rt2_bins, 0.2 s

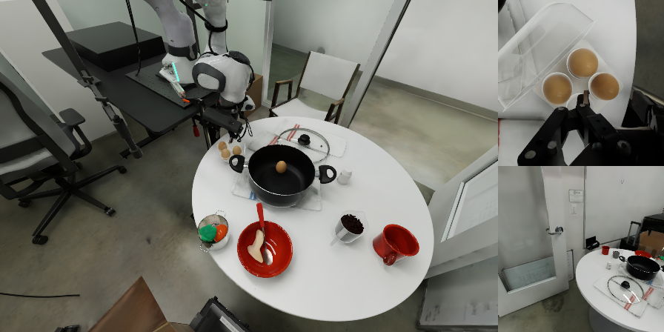R 304 -113 85, -21 -12 -97, -94 -25 23, 53. Camera 775 -556 631, -40 53 -75, 79 61 1

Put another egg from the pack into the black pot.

0 128 128 127 128 128 128 96
